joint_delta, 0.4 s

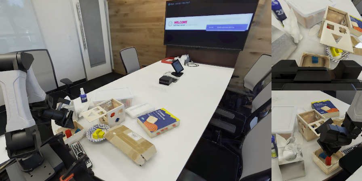R joints 59 118 40 11 39 43, 230 223 82, 69 -6 -72, 8 -98 16, 51. Camera -10 -493 640, 70 56 -45, 62 -79 -2

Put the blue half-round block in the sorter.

R499518501524510508499
